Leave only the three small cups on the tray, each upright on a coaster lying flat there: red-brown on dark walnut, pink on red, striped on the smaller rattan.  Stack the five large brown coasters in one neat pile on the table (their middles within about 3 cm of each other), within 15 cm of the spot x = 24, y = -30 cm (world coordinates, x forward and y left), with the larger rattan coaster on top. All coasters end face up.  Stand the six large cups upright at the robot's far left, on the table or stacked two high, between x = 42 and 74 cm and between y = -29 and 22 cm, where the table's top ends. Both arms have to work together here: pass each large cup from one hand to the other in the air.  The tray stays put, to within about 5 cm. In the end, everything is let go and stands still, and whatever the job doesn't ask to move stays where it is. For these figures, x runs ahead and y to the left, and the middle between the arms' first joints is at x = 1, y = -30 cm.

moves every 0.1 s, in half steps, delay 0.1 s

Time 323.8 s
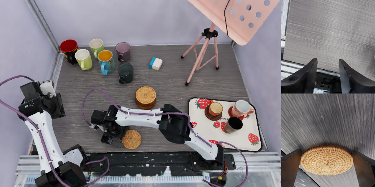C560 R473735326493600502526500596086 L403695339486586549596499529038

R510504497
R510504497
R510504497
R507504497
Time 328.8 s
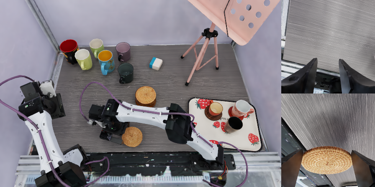C560 R474722326494600502527500596082 L403695339486586549596499529038

R506514499
R506514499
R506514499
R506512499
R504510498
R503508500
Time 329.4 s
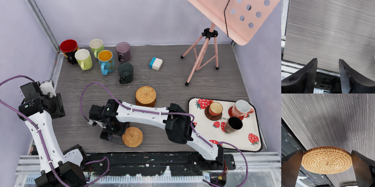C560 R474722326495600502527500596081 L403695339486586549596499529038

R500508500
R500506500
R500506500
R500506500
R501498508501500506500
R502488514503502512500
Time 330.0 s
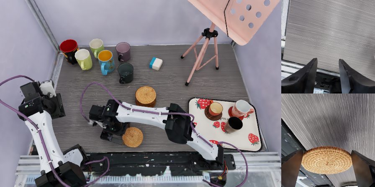C560 R475723326495600502527500596081 L403695339486586549596499529038

R526486526504504515500
R544468539506506519500
R574456558506510519500
R593456569506512519500
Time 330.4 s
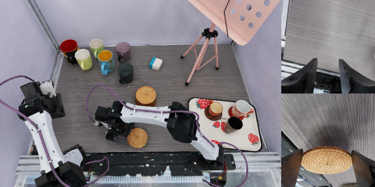C560 R482726327496600501529500596081 L403695339486586549596499529038

R619472570505514513500
R639486567504512508500
R647490556502512504500
R649490550502512504500
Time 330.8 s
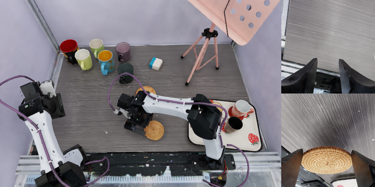C560 R504724337496600502538499592081 L403695339486586549596499529038

R649488535502512504500
R655488524500510503500
R658488510500510503500
R659490501500508503500
